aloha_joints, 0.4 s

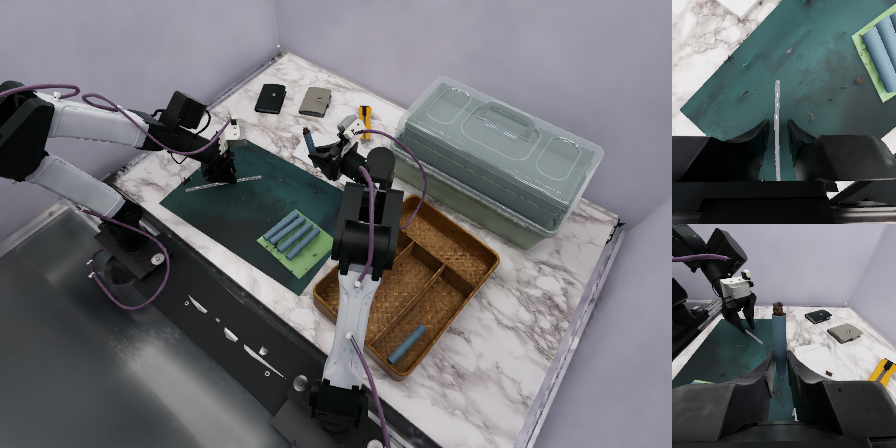R joints 27 135 76 73 -65 11, 400 70 140, -4 99 11, 100 4 2, 17. L joints 0 75 28 -6 27 30, 277 252 45, 54 -44 -71, -63 -78 1, 28. Camera -58 -349 831, 41 32 -85, 62 -79 0
[-0.002, 1.301, 0.482, -0.098, 0.470, 0.524, 0.33, 0.468, 2.354, 1.324, 1.270, -1.138, 0.190, 0.21]

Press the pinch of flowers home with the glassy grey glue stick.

[0.017, 1.373, 0.456, -0.019, 0.480, 0.553, 0.34, 0.468, 2.354, 1.324, 1.270, -1.138, 0.190, 0.12]
